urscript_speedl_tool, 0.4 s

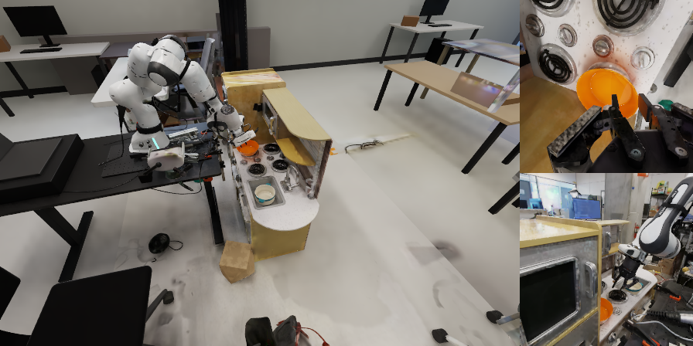R -109 852 1224, 17 91 37, -84 33 -43, 33. Camera 999, 0 67 74, 100 0 0

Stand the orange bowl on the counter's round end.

speedl(in_tool([-0.056, 0.005, 0.015, -0.02, 0.05, -0.33]), a=5)
rq_move(157)
